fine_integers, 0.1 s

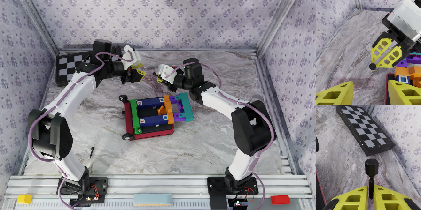R 420 -12 188, 51 77 -38, 84 -35 41, 5. L 402 62 257, 34 -82 -46, -94 -34 -10, 35. Camera -170 -2 953, 50 0 -86, 0 -100 0
41960,-1196,18793,-17892,-15840,-15526,482,40206,6249,25660,18520,-13814,12095,3513

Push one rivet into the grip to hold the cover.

42178,-78,20818,-16746,-15947,-16289,0,40157,6127,25565,18497,-13839,12050,3604
